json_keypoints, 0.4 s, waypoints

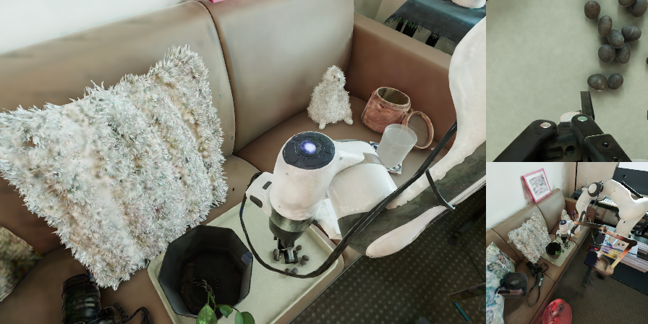R 516 111 69, -1 0 -100, -85 52 1, 43. Camera 381 338 697, 49 -39 -78, -60 -80 2
{"arm": {"points": [517.6, 110.4, 189.2, 542.8, 94.3, 68.7, 488.8, 127.1, 69.6]}}

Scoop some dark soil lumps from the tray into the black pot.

{"arm": {"points": [517.9, 110.7, 187.4, 544.2, 94.3, 67.3, 490.1, 126.8, 67.6]}}
